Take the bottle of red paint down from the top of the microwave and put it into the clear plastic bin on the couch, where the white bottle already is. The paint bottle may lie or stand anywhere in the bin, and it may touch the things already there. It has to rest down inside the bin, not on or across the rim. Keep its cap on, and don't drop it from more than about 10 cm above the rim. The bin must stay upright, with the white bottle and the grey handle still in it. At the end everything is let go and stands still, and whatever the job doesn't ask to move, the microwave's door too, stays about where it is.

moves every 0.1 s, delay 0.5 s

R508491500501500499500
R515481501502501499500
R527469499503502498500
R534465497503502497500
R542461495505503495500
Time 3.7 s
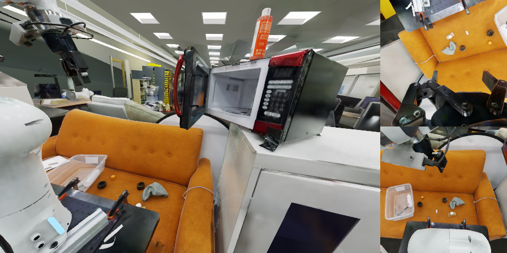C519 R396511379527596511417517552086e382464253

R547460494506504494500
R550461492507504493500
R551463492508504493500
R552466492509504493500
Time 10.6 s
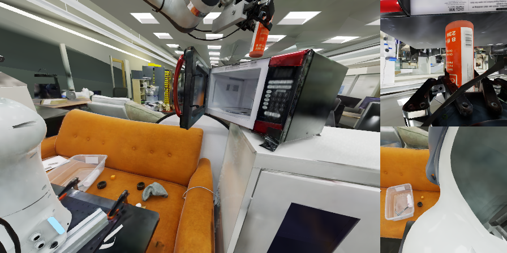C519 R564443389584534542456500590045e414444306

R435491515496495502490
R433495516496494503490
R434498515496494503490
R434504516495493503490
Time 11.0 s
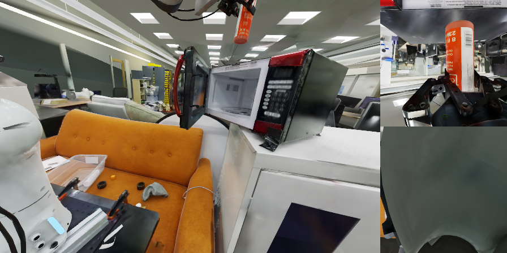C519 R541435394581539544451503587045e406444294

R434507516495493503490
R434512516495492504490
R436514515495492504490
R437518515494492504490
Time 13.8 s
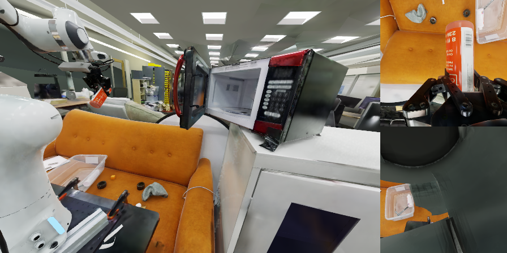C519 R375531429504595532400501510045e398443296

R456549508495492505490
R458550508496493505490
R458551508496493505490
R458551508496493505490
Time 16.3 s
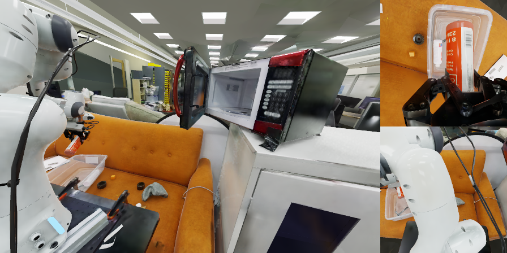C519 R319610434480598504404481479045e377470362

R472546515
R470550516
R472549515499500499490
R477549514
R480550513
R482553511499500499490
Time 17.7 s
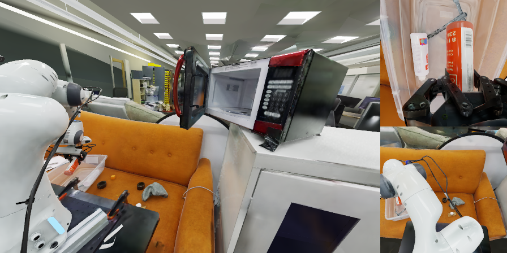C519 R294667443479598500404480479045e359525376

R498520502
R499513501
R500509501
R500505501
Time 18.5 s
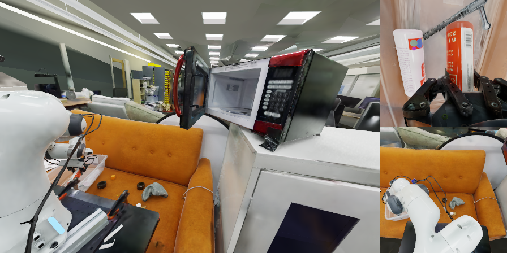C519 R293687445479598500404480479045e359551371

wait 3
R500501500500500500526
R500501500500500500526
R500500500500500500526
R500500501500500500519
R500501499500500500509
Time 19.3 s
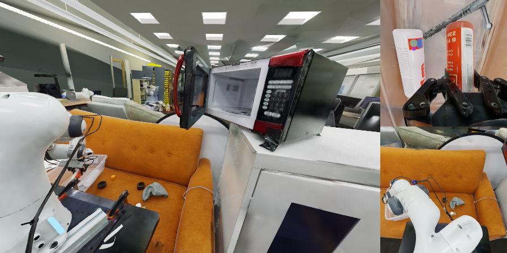C519 R293687445480598500404480479045e359552370

hold
hold
hold
hold
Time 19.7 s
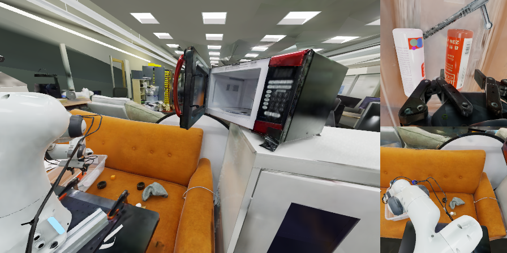C519 R293687445480598500404480479071e359552370

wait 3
R502490500
R503479500
R505464498499499500507
R506457497499499500507
R507451495500500500514
R508448494500500500508
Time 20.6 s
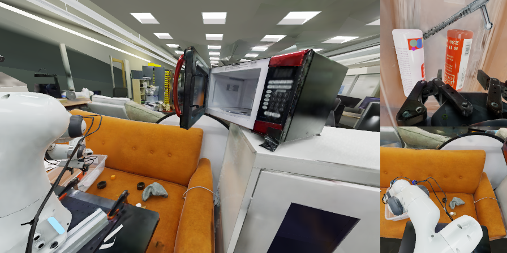C519 R293687445480598500404480479070e359548371

R508445492499500500507
R509446493
R510447493
R509447492
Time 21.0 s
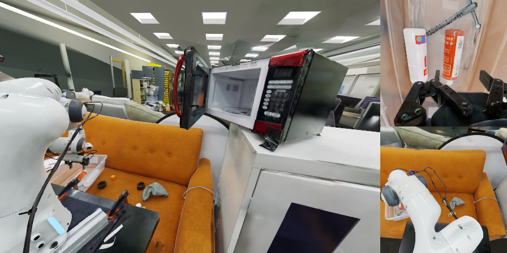C519 R295670445480598500404480478079e360530375

R508453492
R507460493
R505474495
R503482496
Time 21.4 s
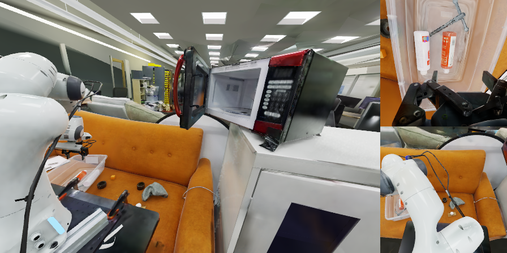C519 R298647444480598500404480478086e363507376

R501492497
R500498498
R500500498
hold
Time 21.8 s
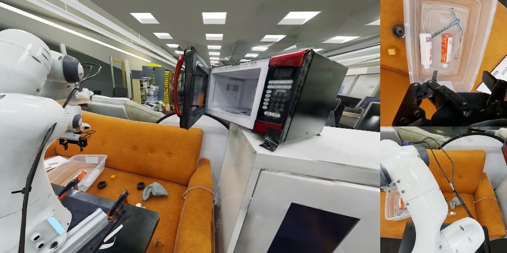C519 R301630442480598500404480478086e366492373

hold
hold
hold
hold
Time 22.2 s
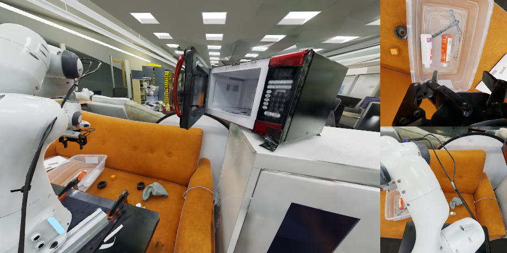C519 R301628441480598500404480479086e367489372

hold
hold
hold
hold
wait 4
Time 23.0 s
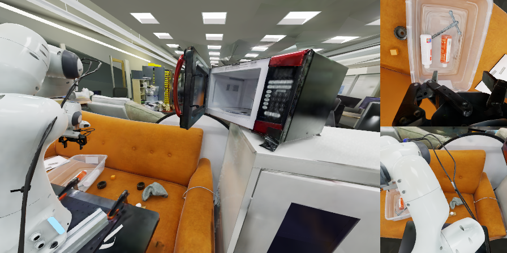C519 R301628441480598500404480478086e367489372

done
